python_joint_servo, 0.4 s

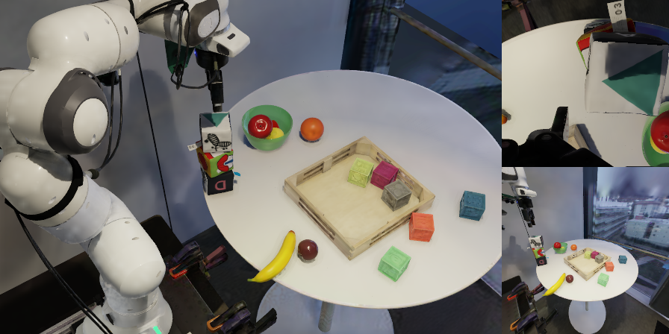R joints 2 -19 28 -129 8 111 52, 383 250 317, -2 -3 -100, 43 90 -3, 88. Camera -116 -624 1194, 38 55 -75, 82 -57 0
arm.servo_j([0.041, -0.335, 0.491, -2.256, 0.148, 1.938, 0.916])
arm.gripper.move(0.088)

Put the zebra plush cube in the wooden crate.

arm.servo_j([0.040, -0.330, 0.509, -2.299, 0.160, 2.010, 0.988])
